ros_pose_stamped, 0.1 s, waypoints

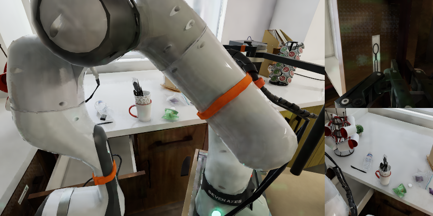R 439 80 181, 43 -67 -61, -34 50 -79, 14. Camera 65 347 802, 28 -83 -48, -95 -31 0
pose: {position: {x: 0.4389, y: 0.0800, z: 0.1805}, orientation: {x: -0.259, y: 0.859, z: -0.425, w: 0.124}}
gripper: {position: 0.0145}

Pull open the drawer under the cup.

pose: {position: {x: 0.4341, y: 0.0871, z: 0.1796}, orientation: {x: -0.251, y: 0.863, z: -0.422, w: 0.121}}
gripper: {position: 0.0002}
